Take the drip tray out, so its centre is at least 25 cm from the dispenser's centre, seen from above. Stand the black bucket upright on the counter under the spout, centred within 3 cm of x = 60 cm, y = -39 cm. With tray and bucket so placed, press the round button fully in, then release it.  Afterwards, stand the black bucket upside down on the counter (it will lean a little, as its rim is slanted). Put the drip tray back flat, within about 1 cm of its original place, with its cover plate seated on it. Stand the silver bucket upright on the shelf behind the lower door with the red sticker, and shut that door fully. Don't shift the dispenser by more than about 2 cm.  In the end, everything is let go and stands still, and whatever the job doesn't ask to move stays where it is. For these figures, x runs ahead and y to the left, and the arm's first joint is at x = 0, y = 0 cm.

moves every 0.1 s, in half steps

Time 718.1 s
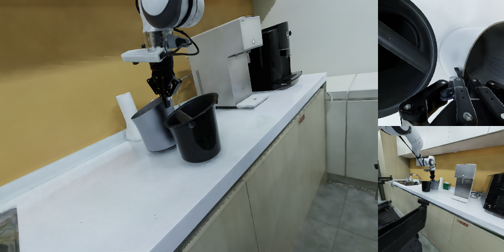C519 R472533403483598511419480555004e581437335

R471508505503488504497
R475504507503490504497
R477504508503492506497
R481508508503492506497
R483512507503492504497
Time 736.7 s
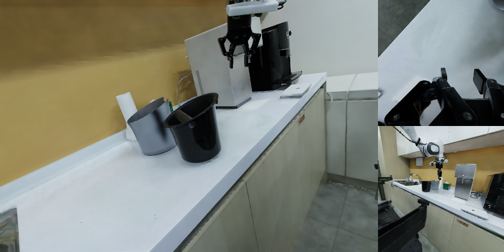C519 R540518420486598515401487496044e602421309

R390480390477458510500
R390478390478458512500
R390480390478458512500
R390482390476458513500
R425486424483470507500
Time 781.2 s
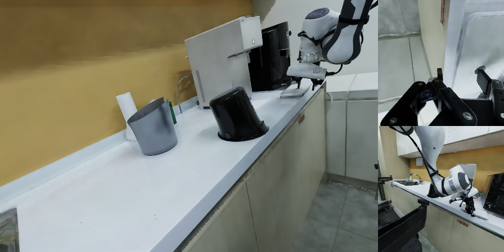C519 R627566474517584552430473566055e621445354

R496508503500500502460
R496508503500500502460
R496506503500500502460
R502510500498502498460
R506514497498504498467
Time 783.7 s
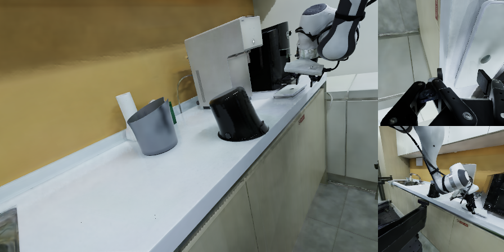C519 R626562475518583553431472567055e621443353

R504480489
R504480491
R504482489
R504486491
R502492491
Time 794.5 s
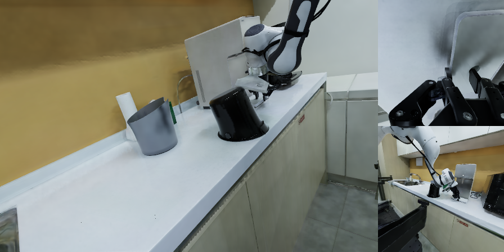C519 R574565474517583552430473566032e598446354

R484490515
R486490513
R486490511
R485492509
R485492507
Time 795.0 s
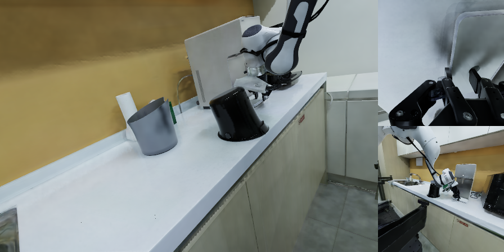C519 R573565475519583552431474567032e597447355

R487492506
R491492506
R491492504
R492492503
R492492503
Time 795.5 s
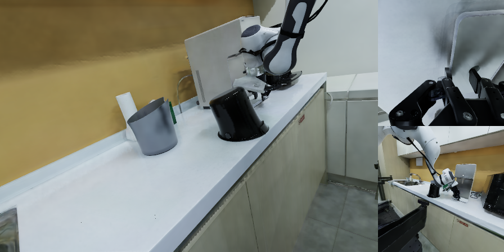C519 R573565475519583552432474568032e597447355

R492496503500498502514
R492500503500498502505
R492500503500498502505
R496500503
R496500501
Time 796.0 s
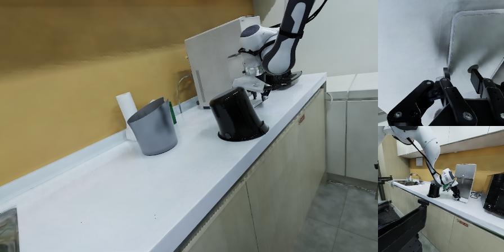C519 R572565475519583552432473568037e597447355

R496500501
R496492499
R496486499
R496470491
R495454485
R500430467
R503410449
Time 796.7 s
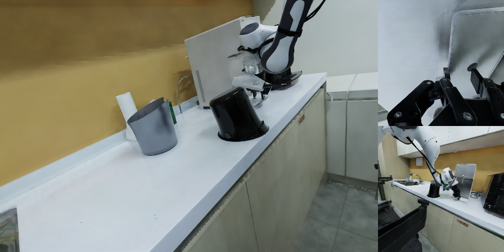C519 R572562475519584551432474568037e597445353

R526422430499506504494
R549440412496516509494
R574474403491522508495
R587490390491528508491
R590492384496532509491
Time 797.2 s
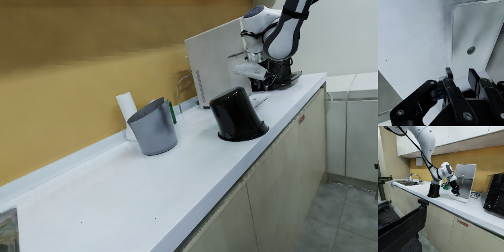C519 R575553469518584550438470573029e600438346

R589484378498536511493
R574482393499530508500
R572480393500528510491
R575480390498528513491
R580482383499530514490
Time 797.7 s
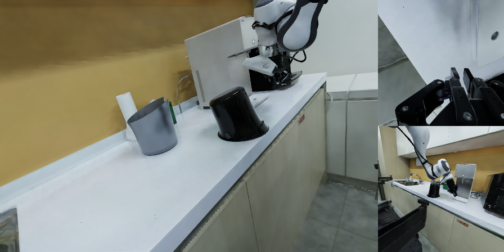C519 R586550455522586546455467583013e603430335

R570486395499526514500
R572492395495526517490
R574498395492526522490
R580502394489526527492
R586510391485524529500
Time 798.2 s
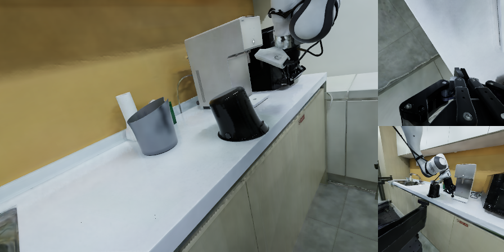C519 R596549442519591538473468591002e607425326

R587514390484524534500
R574512405487518527500
R566518408487518531490
R563524409488520535498
R561534409487522541498
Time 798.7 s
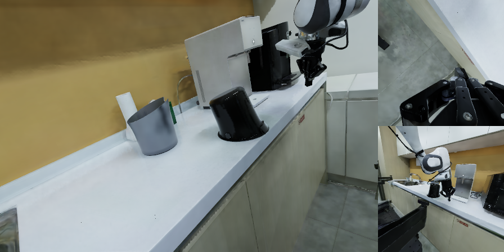C519 R605552431505596527491474596000e610423320

R562538415488522543500
R556544427488522543500
R548546438488522545500
R537552461490520547500
R531558480490520547500
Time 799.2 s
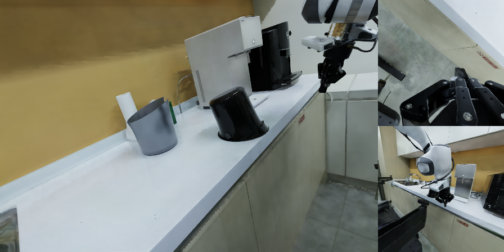C519 R612560422476595522515481597000e612424322

R524564508493520548500
R518568531493522548500
R516568554497522547500
R517568570498524545500
R518556556500518533500
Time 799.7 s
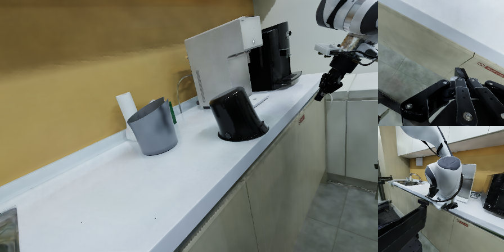C519 R611568430451583526532490594000e615430336

R525552560502520530500
R528548564503522530500
R529540556503520528500
R541544556505524529500
R551548558507526535500
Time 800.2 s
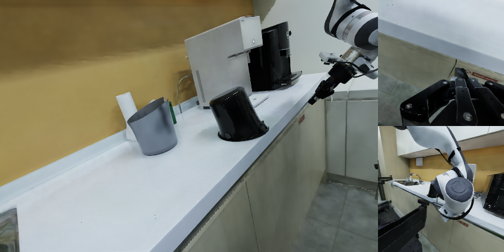C519 R612574442441573535544493590000e619439348

R548542540505522528500
R556544538507522529500
R560546540510526533500
R560544548513532538500
R562546552515534538500
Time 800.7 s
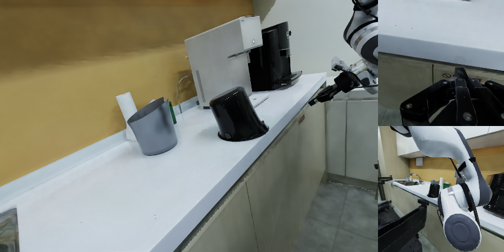C519 R619580455434554552560497580000e628450358

R542548553514530530500
R518548556512524522500
R491546550506514513500
R473542544501508508500
R473536531
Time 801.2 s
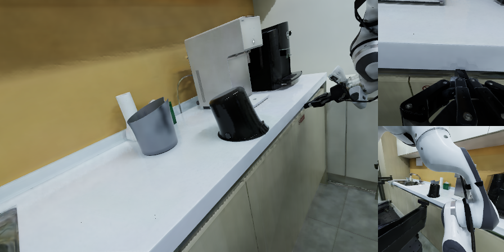C519 R618586467434541564569499572000e633461364

R480530524
R483526519493502497500
R485522519493502497500
R487524517493504497500
R488526514494504499500
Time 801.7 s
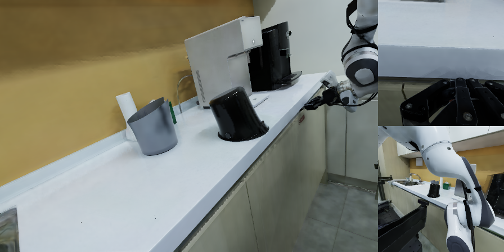C519 R614588471434540564569498572000e631465367

R486522513494502499500
R486528511494502499500
R491530506494502499500
R502528500494504499500
R509528494494504499500
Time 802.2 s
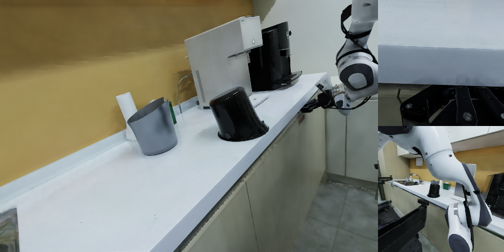C519 R611591474434540564569498573000e630469369

R514530489491504498500
R516534487491504498500
R517534485491504498500
R517530483491502498500
R515528483491502498500
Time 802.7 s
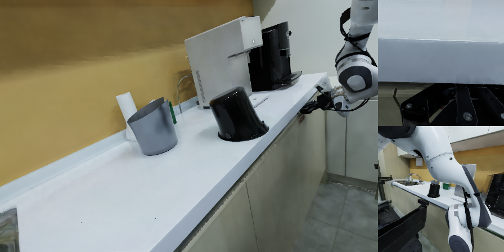C519 R610593475434540564569499572000e630471370

R515524483493502497500
R515522481493502497500
R515520481493502497500
R515518483493502497500
R515516483493502497500
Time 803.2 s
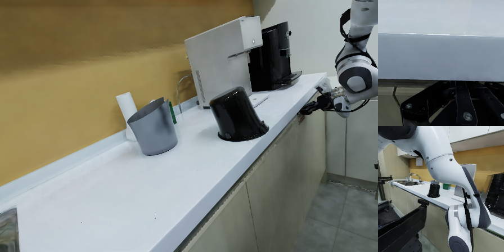C519 R611594475434540564569499572000e630472370

R513516483493502497500
R513514483493502497500
R511514484494502499500
R507512484
R503508485
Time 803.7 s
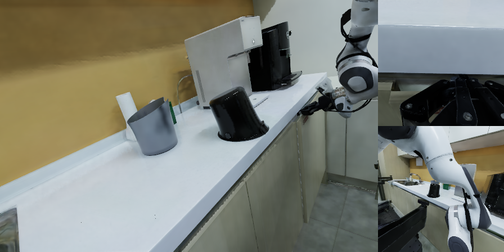C519 R612596474435542564570499572000e630472370

R502506487
R500502490
R498502490
R498502490
R523504471486500488500
R546508453476500478500
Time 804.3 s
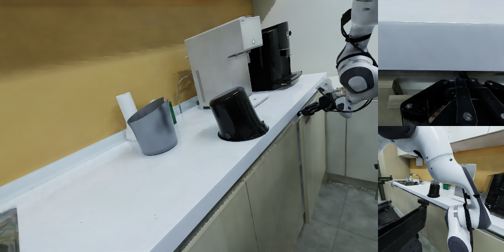C519 R612596474436542564570499571000e630471370

R571510434463500466500
R585510423458500459500
R585508421456500457500
R578506425458500459500
R561502436458500461500
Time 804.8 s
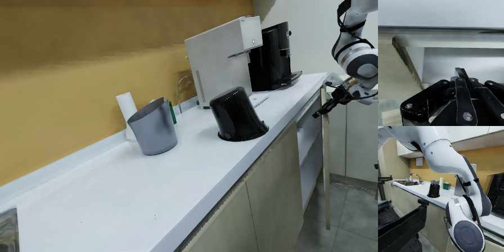C519 R630600462451572549570500571000e625463367

R549498444461500463500
R538496454461500463500
R532494462461500463500
R534492465461498463500
R539490468461498463500
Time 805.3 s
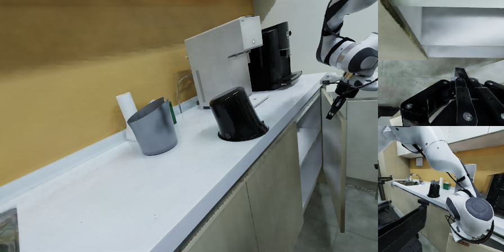C519 R640602454471592527570500572000e616461367

R555490465462496462500
R570494463464496460500
R586498460465494464500
R594502456467492465500
R598502459468490467500
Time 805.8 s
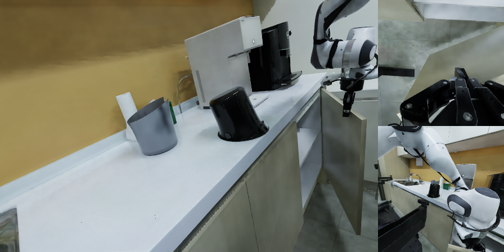C519 R655601447495600507567498574000e607463368

R599502465468488469500
R598502472470486469500
R598502478472482471500
R599500486474478470500
R600500490474476470500
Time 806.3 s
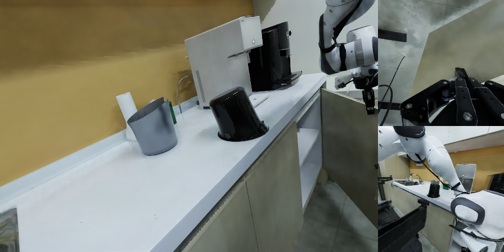C519 R674601441513599493561498580000e605468370

R601498494476472470500
R601498496478470471500
R603498497478468471500
R606498499478466471500
R594498503481466475500
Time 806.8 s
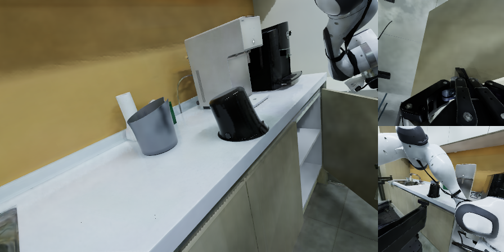C519 R694601437533593484548498588000e606476373

R584500505483470477500
R563502509489474484500
R547502512490478488500
R531500513493482493500
R521498512493486495500
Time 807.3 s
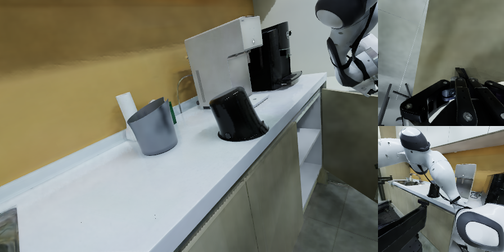C519 R706601436546587483537499593000e606483375

R513496514496488499500
R506496513496490499500
R505496513496490501500
R503498514496492501500
R502498512496492501500
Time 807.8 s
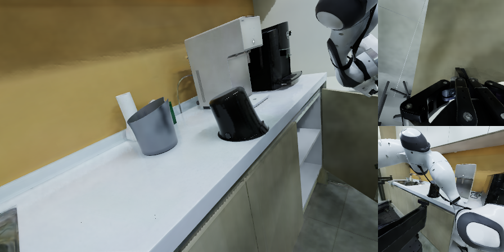C519 R707601436547586483535499594000e606484375

R502498510498494500500
R501500506
hold
hold
hold
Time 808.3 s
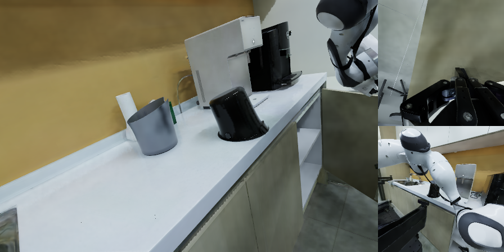C519 R708601438548586484533500595000e606484375

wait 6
R480488500
R464476503
R432452505500500502514
R403430506500502502507
R376408501498504502516
R360396491498506500506
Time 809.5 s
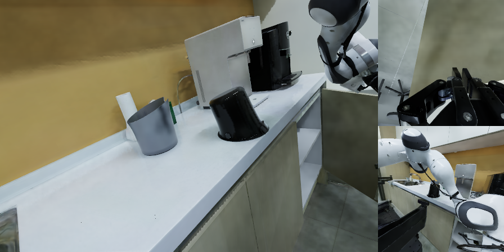C519 R696594443548586485530500596013e600479373

R348406492499498508515
R342424491499488516506
R341436489502476532511
R343438486502466544506
R343436486507456558512
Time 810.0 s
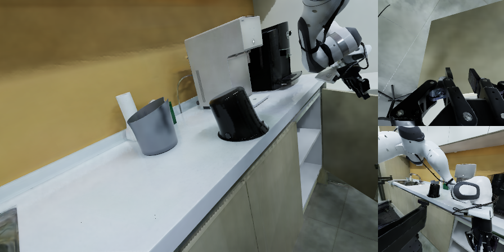C519 R669583447540591491516503599030e591464365

R341430487510452565507
R337426487514454563511
R337422485515456558505
R336424482515460548505
R335430476511464539500
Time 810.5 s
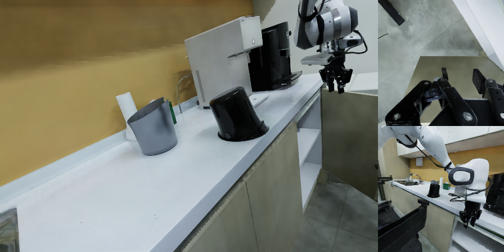C519 R642570450510599504486497599042e598445353

R337432467509470529500
R340436462508474523500
R342436458507478517500
R345436455506478513500
R353434452508480509500
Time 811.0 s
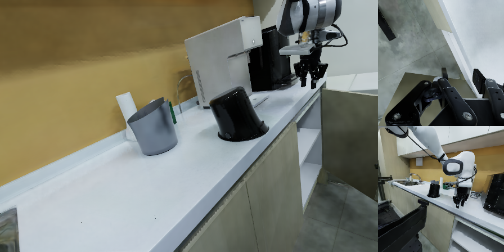C519 R613558450497599510468489594042e598435341

R358434449509482504500
R362432446511486502500
R364432446512488500500
R364432444514490499500
R365434442516492499500
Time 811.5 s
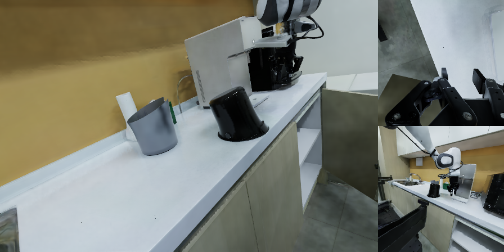C519 R589546446496599516456484588042e597429330

R367436439518494497500
R368438437517494495500
R368442437519496494500
R369444439519496494500
R369448439519496492500
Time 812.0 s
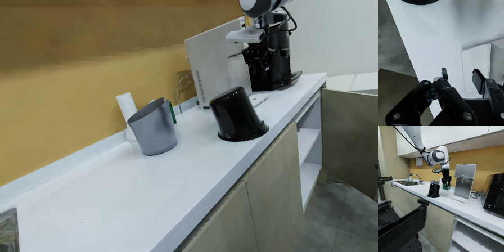C519 R561531439502596529446477581042e600424319

R369450441519496492500
R371454439519498490500
R375458440519500490500
R375460440518500488500
R375460440520500486500
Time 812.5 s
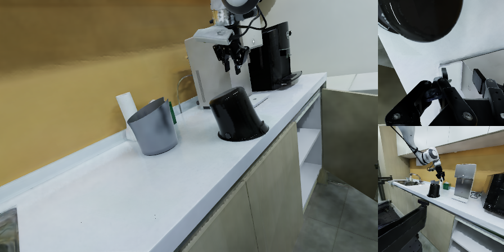C519 R535521430506590543439469573042e599423314

R371466442517500485500
R369470443517500483500
R367480449515500483500
R361490454515502481500
R358500459510502478500
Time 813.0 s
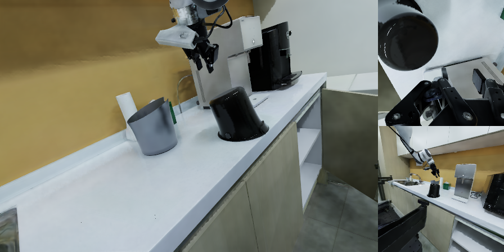C519 R509513419512584553432468566042e591424313

R354508460508502476500
R351512463506502477500
R349514463503502475500
R348512459504502477500
R345510453502500479500
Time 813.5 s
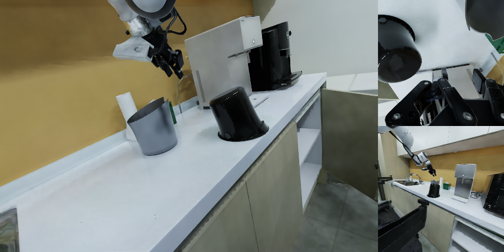C519 R483511410522579557426475562042e573433315

R349500443503496483500
R351490434504492489500
R395496450502494491500
R437502469499498494500
R473512487497500494500
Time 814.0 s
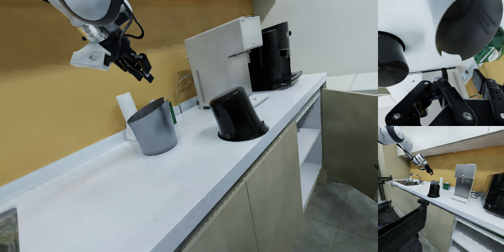C519 R463507402523575561423476559042e559443314

R491516496497502494500
R497518492495502495500
R498518490495500497500
R498518490
R499512492
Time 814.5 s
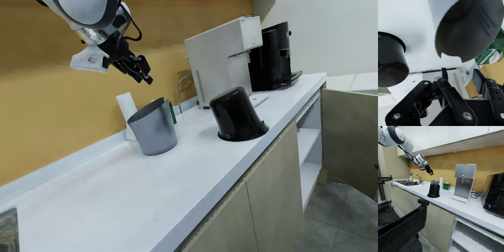C519 R462509402525576560422478559042e557445315

R499506494
R499500494
R499498496
hold
hold
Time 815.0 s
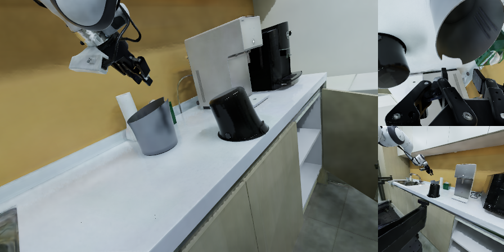C519 R462509401525576560422478559042e556445314

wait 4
R513512502511502492500
R525524503524506485500
R535542504534508477500
R538556499542508476500
R536558499546508473500
R533554502546508475500
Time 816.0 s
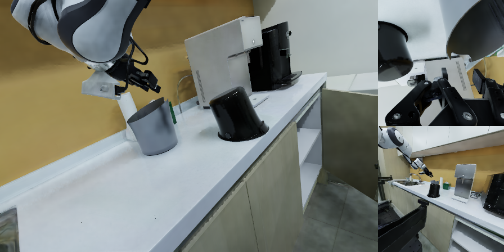C519 R467516402535562570421479558042e553448311

R528548507543508478500
R522544510539508483500
R514530512528506489500
R508526513521504494500
R502520512516502497500
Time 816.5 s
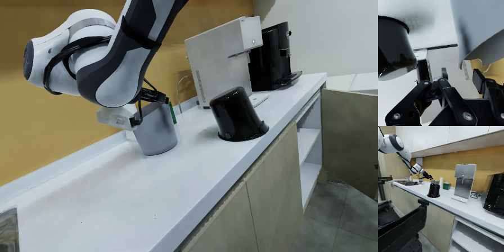C519 R471526402544544578420479557042e547454308

R498516513512502500500
R496508509512500500500
R494508509511500502500
R492510510511500502500
R490514510511500502500
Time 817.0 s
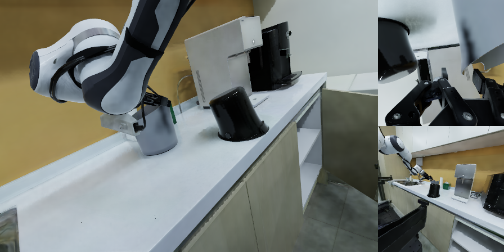C519 R472529403545543578421479557042e546456308

R488516512509500502500
R488518512509498502500
R488514512509498502500
R488508512509498504500
R488504510509498504500
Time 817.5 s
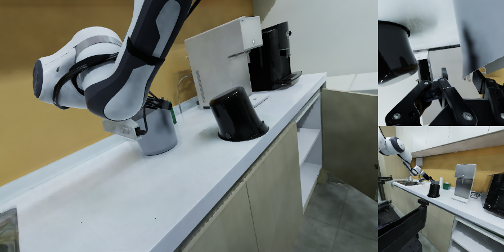C519 R472531403546542578421480557042e545458308

R488502510509498504500
R488502510507498505500
R488502510507498505500
R487502508507498503500
R491504506
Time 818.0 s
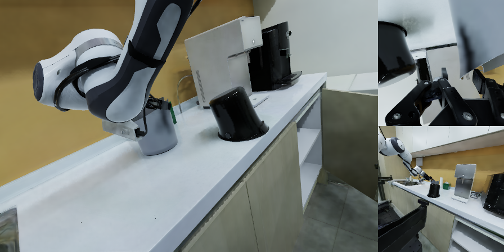C519 R471531404545540580421477556042e545458308

R492504503
R496504503
hold
hold
hold
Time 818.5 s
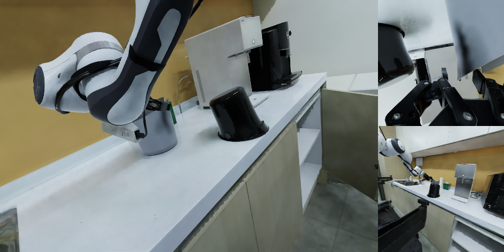C519 R470531405545539580421476556042e544459308

hold
hold
hold
hold
hold
R502498498498500500460
